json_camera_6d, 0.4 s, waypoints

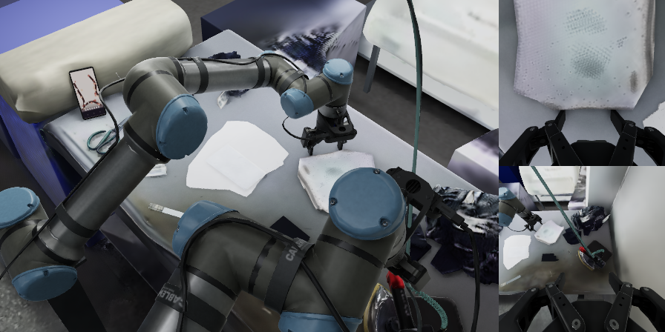R 213 142 779, 32 34 88, 68 57 -47, 88. L 224 -44 1477, 0 65 76, -97 18 -15, 88. Camera 1098, 0 -65 -76
{"right": {"position": [0.213, 0.142, 0.779], "rotation": [0.659, -0.751, 0.046, 0.679, 0.567, -0.466], "gripper": 0.088}, "left": {"position": [0.224, -0.044, 1.477], "rotation": [0.233, 0.741, -0.630, -0.972, 0.176, -0.153], "gripper": 0.088}}

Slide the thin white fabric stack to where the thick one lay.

{"right": {"position": [0.213, 0.142, 0.779], "rotation": [0.659, -0.751, 0.046, 0.679, 0.567, -0.466], "gripper": 0.088}, "left": {"position": [0.224, -0.088, 1.427], "rotation": [0.226, 0.741, -0.633, -0.974, 0.176, -0.142], "gripper": 0.046}}
